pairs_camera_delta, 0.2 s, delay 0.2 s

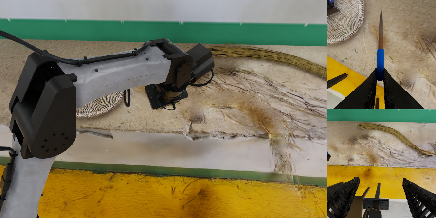R 376 -71 408, 5 11 99, 100 5 -5, 94. L -7 -30 683, -18 17 97, 91 -34 23, 14. Camera 622, -3 -58 -81

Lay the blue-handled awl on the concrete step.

R: position x=+0 y=+0 z=+0 | L: position x=+101 y=+48 z=+6 rotation rx=-5.8 ry=+18.0 rz=+19.9 grip=-5
